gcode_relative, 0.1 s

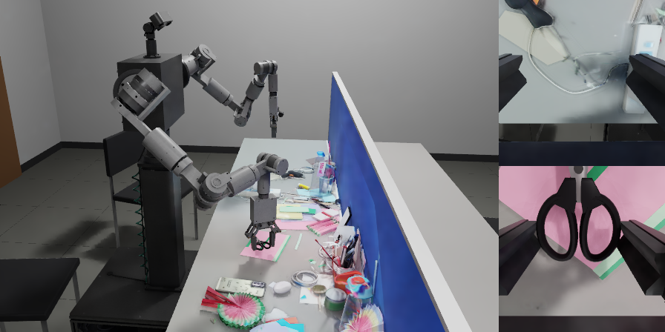R 405 -263 40, 0 1 -100, 89 45 0, 61. L 409 469 269, 4 -1 -100, 1 -100 1, 74. Camera 504 -1778 917, -9 93 -34, 100 10 0

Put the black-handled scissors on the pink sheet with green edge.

T1 G91 G1 X-0.1 Y0.6 Z-8.4 A0.0 B0.0 C0.0 S19.4
